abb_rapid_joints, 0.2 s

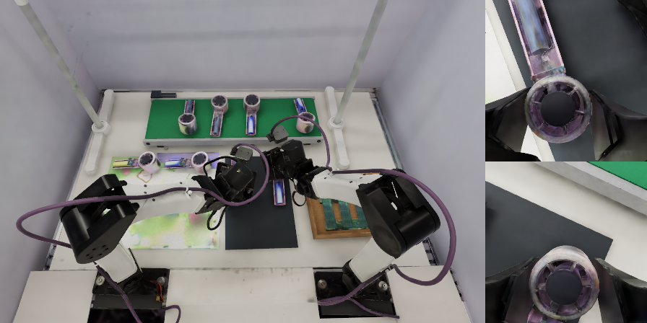R joints 30 97 44 16 5 -1, 371 -106 43, 73 32 -60, 45 -89 7, 58. L joints -55 96 53 -8 -23 -30, 273 19 49, 65 -24 -72, -29 -96 6, 59. Camera -113 9 851, 52 0 -86, 2 -100 2
T_ROB_R: MoveAbsJ [29.8,96.6,43.8,16.2,5.2,-0.6], vmax, fine, tool0;
T_ROB_R: g_MoveTo 58.5;
T_ROB_L: MoveAbsJ [-54.5,96.1,53.0,-8.0,-22.9,-30.2], vmax, fine, tool0;
T_ROB_L: g_MoveTo 58.8;

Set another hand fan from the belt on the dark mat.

T_ROB_R: MoveAbsJ [29.8,98.4,43.3,19.0,5.3,-0.8], vmax, fine, tool0;
T_ROB_R: g_MoveTo 74.5;
T_ROB_L: MoveAbsJ [-54.5,97.2,51.5,-5.5,-22.9,-30.1], vmax, fine, tool0;
T_ROB_L: g_MoveTo 75.0;
